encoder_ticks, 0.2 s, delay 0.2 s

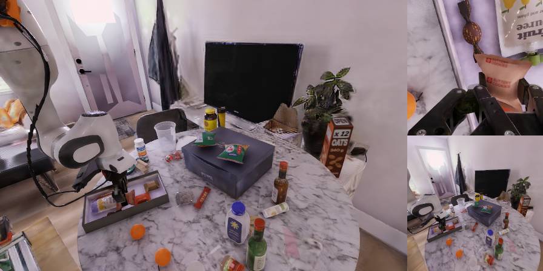R joints 38 24 -6 -152 27 176 42, 355 172 47, 1 0 -100, 60 80 0, 38. Camera 150 -427 588, 66 59 -47, 64 -76 -6
2482,2318,1977,318,2359,4056,2522,38

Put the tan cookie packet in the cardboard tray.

2483,2327,1976,329,2357,4047,2523,56
